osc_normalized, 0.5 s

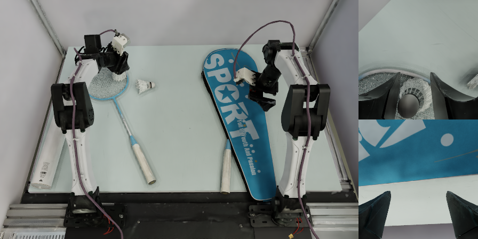R 421 -306 71, -1 17 -99, 98 -19 -4, 84. L 620 264 64, 64 -51 -57, -68 -72 -12, 42. Camera -183 3 947, 51 2 -86, 0 -100 -2

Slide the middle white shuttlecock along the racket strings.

[-0.145, -0.274, -0.073, 0.079, -0.025, 0.159, -0.95, -0.189, -0.271, -0.023, 0.447, 0.202, -0.117, 0.06]
